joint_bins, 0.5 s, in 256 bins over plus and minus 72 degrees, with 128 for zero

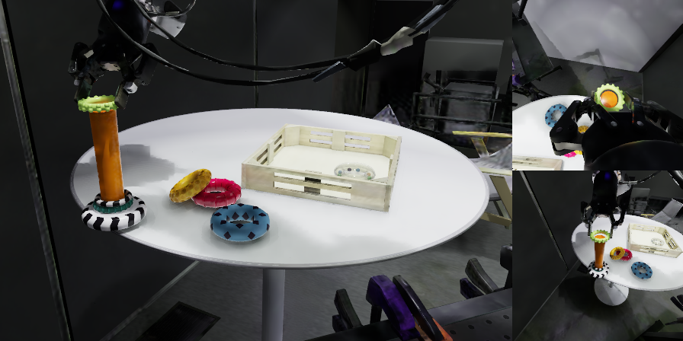R joints 19 49 5 -66 31 90 54, 548 389 205, -56 37 -74, 58 81 -3, 66. Camera -159 380 366, 88 -30 -38, -32 -95 1

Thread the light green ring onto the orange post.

129 138 128 132 128 134 125 76
